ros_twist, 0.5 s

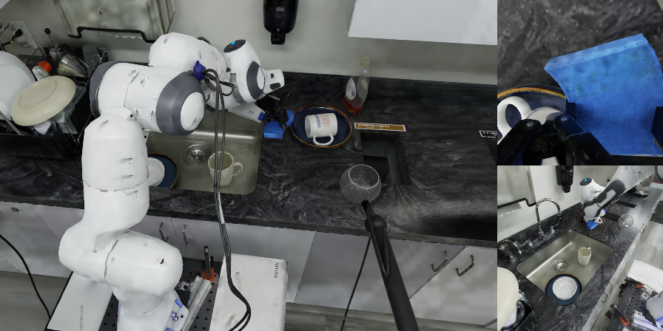R 618 -276 81, 7 -40 -91, 59 75 -29, 59. Camera -263 -297 944, 62 9 -78, 14 -99 0

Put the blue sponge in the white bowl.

twist: {linear: {x: -0.055, y: 0.165, z: 0.019}, angular: {x: 0.10, y: 0.10, z: 0.00}}
gripper: {position: 0.019}
